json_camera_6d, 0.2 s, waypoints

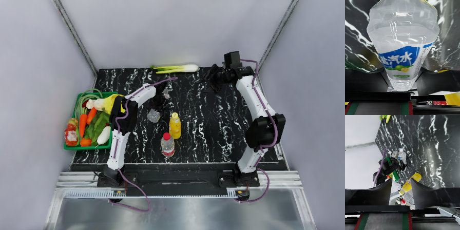R 153 -148 905, -52 -4 85, 63 66 41, 57. L -96 -12 1101, 6 40 91, 90 38 -22, 56. Camera 958, -2 -51 -86
{"right": {"position": [0.153, -0.148, 0.905], "rotation": [0.577, -0.750, 0.324, 0.626, 0.661, 0.414], "gripper": 0.057}, "left": {"position": [-0.096, -0.012, 1.101], "rotation": [0.435, -0.833, 0.340, 0.898, 0.378, -0.224], "gripper": 0.056}}

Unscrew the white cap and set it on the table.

{"right": {"position": [0.135, -0.142, 0.901], "rotation": [0.581, -0.663, 0.472, 0.565, 0.746, 0.352], "gripper": 0.056}, "left": {"position": [-0.096, -0.018, 1.092], "rotation": [0.435, -0.834, 0.339, 0.899, 0.378, -0.223], "gripper": 0.045}}
